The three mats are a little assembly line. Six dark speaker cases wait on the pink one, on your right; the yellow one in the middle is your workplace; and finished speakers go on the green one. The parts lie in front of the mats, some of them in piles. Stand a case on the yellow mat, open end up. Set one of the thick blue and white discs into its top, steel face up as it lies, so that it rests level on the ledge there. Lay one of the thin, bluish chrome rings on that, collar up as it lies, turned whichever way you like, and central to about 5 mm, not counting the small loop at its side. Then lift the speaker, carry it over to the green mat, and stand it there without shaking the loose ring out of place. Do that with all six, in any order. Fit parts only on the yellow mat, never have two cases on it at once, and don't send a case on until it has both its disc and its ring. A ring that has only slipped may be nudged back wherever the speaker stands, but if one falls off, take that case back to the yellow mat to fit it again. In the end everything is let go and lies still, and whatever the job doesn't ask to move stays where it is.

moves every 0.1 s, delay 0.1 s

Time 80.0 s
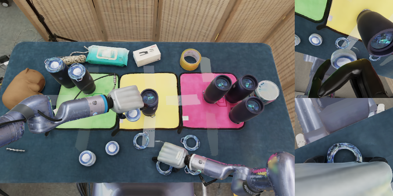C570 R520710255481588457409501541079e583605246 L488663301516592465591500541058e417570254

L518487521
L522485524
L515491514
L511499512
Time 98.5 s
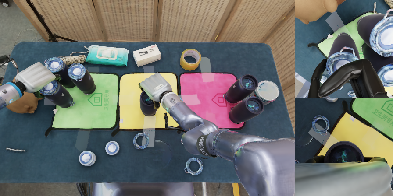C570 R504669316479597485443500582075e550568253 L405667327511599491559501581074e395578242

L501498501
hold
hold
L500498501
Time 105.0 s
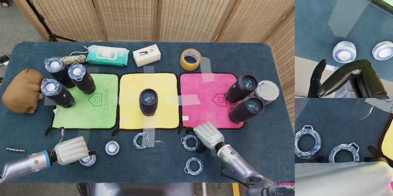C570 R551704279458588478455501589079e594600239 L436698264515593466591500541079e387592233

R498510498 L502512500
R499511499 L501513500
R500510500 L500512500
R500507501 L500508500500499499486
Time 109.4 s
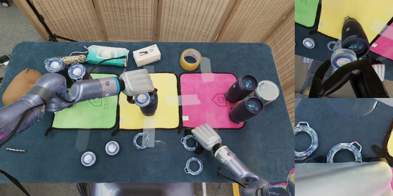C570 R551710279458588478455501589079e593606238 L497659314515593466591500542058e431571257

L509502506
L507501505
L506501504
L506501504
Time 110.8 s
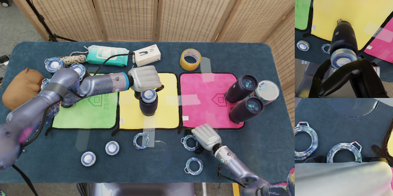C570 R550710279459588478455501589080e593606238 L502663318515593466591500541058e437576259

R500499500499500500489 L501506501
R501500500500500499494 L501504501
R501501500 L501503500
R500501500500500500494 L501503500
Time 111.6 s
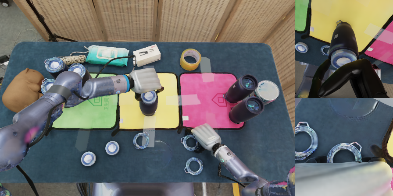C570 R550710279458588478455501589068e593605238 L503665318515593466591500541064e437579259

R500501500500500500504 L500500500500500500505
R500494500 L500493500
R500487499 L500487500
R496477507 L490485498503500501500
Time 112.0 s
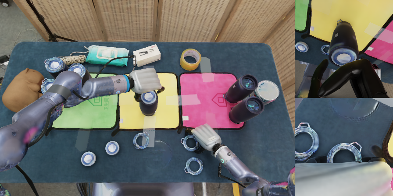C570 R550709278459588477455502589068e593604239 L503664318515593466591500541070e436578259

R492470514 L479488495504501501500
R487468520 L472491493503500501509
R486470521 L469493493503500501509
R485472520500501500500 L470495492503500501506
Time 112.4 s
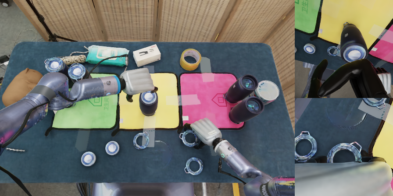C570 R547698283458588478455502589068e592594242 L494660315512595471592500539074e430571257

R485473521 L468495493503500501512
R484473521 L468495491503500501512
R484472522 L467495492504501501507
R484472521 L472496492503501501506
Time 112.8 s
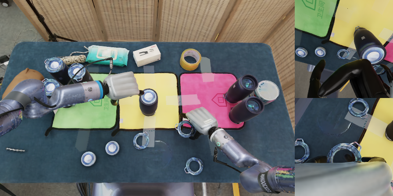C570 R541687291459588478456502590068e588583245 L482659312509597476593500537083e420567254

R484472522501501500500 L476497494502500501506
R483472521 L479497493502500500505
R483472521 L483497495502500500500
R483472521 L488498497
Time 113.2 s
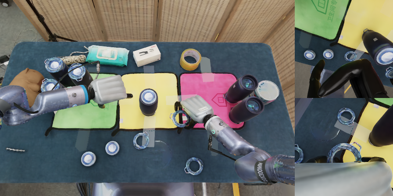C570 R534675300458588478457502590068e582573247 L471658309508598480593500537086e413565250

R485475519 L493498498501501500500
R490483513 L495499498
R493486510 L497500499
R493487510500501500500
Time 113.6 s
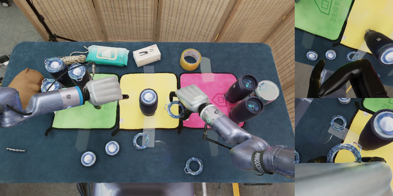C570 R530669305459588478457502590068e579568247 L469657309508598481593500536086e411564249

R492486511
R493489509
R495491507
R496492505
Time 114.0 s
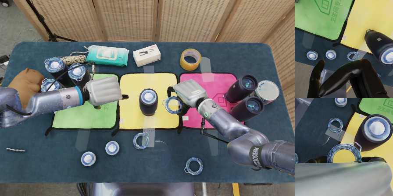C570 R527664309459588478457502590068e577565247 L469657309508598480593500536086e411564249

R496493505
R496493506
R496493506
R496493505
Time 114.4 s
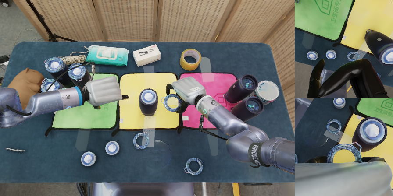C570 R526663310459588478457502590068e576563246 L469657309508598481593500536086e411564249

R497495503
R498496502
R499498502
R499498502
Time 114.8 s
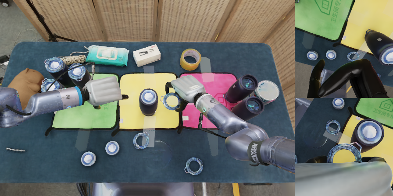C570 R525662311459588478457502590068e575563246 L469657309508598481593500536086e411564249

R499498501
R499498501
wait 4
R493500502
R486501504
R475503506501500500500
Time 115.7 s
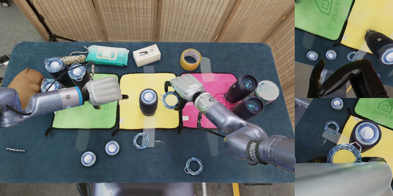C570 R523661312458588479457501590068e573563247 L469657309508598481593500536086e411564249

R469504508
R475503505
R476502505
R472504508501501500500
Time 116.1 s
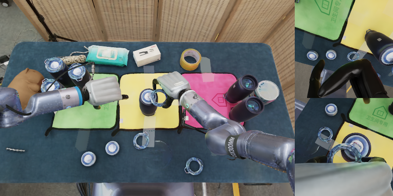C570 R513662315458589480457500590068e564564250 L469657309508598481593500536086e411564249

R477503505
R486503502
R490502504
R492507501
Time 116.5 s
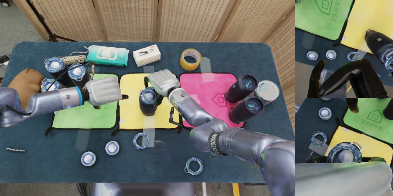C570 R505662317458589481458499591068e557565252 L469657309508598481593500536086e411564249

R498512499
R502512499
R502508500
R502504500500500500523
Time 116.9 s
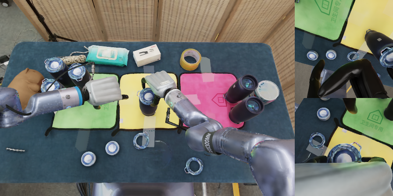C570 R503665317458588481458500591068e555568253 L469657309508598481593500536086e411564249

R501502500500500500523
R501501500500500500510
hold
R500495500
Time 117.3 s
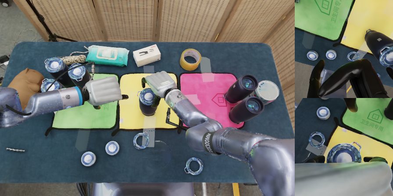C570 R503666317458589481458499591077e556568253 L469657309508598481593500536086e411564249

R501488500
R510487499500500499500
R520490498501500498500
R530495497 L505500502501499500500
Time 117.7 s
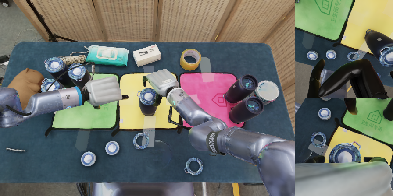C570 R506662317458589481457499591077e558565252 L469657309508598481593500536086e411564249

R536498498501501498500 L511501503
R533499499 L513501502
R531500498501500498500 L520501503501500500500
R535500497 L526502506501499501500
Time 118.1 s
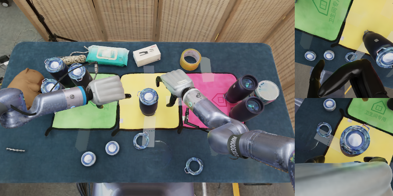C570 R518661316461590483458499591077e567563249 L472658310507598482593500537086e413565250

R537500496500500498500 L531502506
R537501497501500497500 L534503507501499500500
R535501497 L536503509502499500500
R536501496500500498500 L538503507502499500500
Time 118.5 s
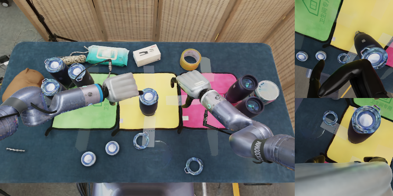C570 R532661315463591483458499591077e577563246 L484659313506599484592500539086e418567253

R524501498 L524502504
R524501499501500498506 L521502503500499500500
R530500497501500498506 L522502507
R540501498501501497505 L529501505501499500500
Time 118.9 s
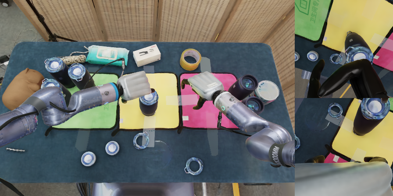C570 R545661314465592484458500591080e585564241 L495660316506599486592500540086e423570256

R538501497501500497505 L522501504
R537502497501500497505 L516502501
R537502497501500497500 L512501502
R537501497502500497505 L508501501
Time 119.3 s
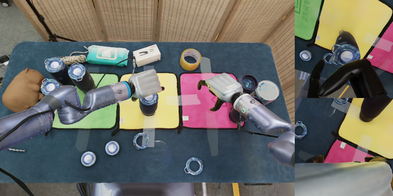C570 R560661313467593485458500591082e591565236 L502660318506599488591500541086e427572257

R539501496502499497505 L504500500
R538502496501500497500
R538502496501500496505
R537501496501500498505
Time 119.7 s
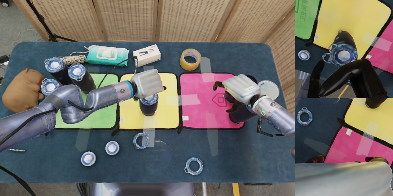C570 R573662312470595487458499591084e595566234 L502660318506599487591500541086e428573257

R538501496501499497500
R537503496500499497500
R534503496500500498500
R532503495501500497500
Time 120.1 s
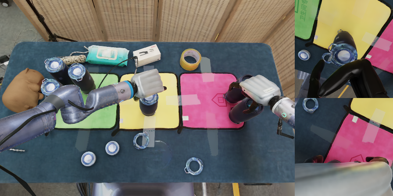C570 R590661311473596488458500591085e598568232 L503660318506599487591500541086e428573257

R520503496
R516502497
R516502498
R517502497500500498500
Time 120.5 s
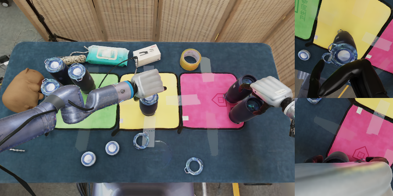C570 R598662310475596489458499591085e599571232 L503660318506599487591500541086e428573258

R512502497
R509501498
R508502498
R507502498
